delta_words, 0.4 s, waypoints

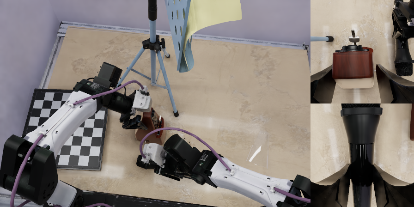R 46 884 150, -54 83 13, 22 -1 97, 34. L -25 770 291, 85 50 -15, -17 0 -99, 60. Camera 918, 0 91 41, 100 0 0

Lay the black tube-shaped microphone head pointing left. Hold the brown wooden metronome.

R left 1 down 12 near 4 tipnear 1 ccw 1 tipleft 1 close 34 L left 1 down 1 away 1 tipnear 1 ccw 1 tipleft 1 close 41
